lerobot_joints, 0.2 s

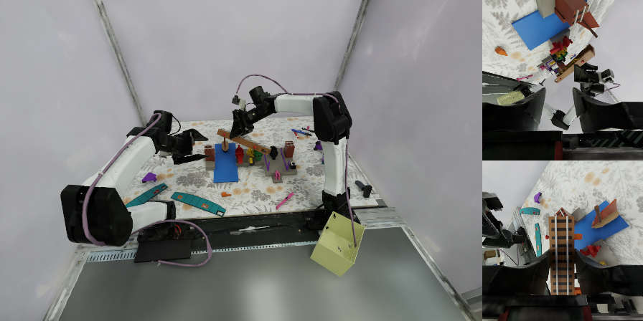R joints 30 113 92 -26 -41 3, 356 44 169, 11 83 -54, 73 -44 -52, 48. L joints -10 49 45 -44 25 -102, 223 163 212, 53 -52 -67, 80 5 59, 62. Camera -381 67 707, 73 -6 -69, -8 -100 0
{"right_j1.pos": 30.4, "right_j2.pos": 113.0, "right_j3.pos": 92.0, "right_j4.pos": -26.3, "right_j5.pos": -40.8, "right_j6.pos": 3.4, "right_grip.pos": 55, "left_j1.pos": -10.0, "left_j2.pos": 48.9, "left_j3.pos": 44.7, "left_j4.pos": -43.7, "left_j5.pos": 24.9, "left_j6.pos": -101.9, "left_grip.pos": 71}

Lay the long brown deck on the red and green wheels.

{"right_j1.pos": 32.5, "right_j2.pos": 116.1, "right_j3.pos": 97.7, "right_j4.pos": -34.0, "right_j5.pos": -36.5, "right_j6.pos": -13.1, "right_grip.pos": 4, "left_j1.pos": -8.7, "left_j2.pos": 48.9, "left_j3.pos": 46.4, "left_j4.pos": -51.0, "left_j5.pos": 26.5, "left_j6.pos": -102.2, "left_grip.pos": 72}
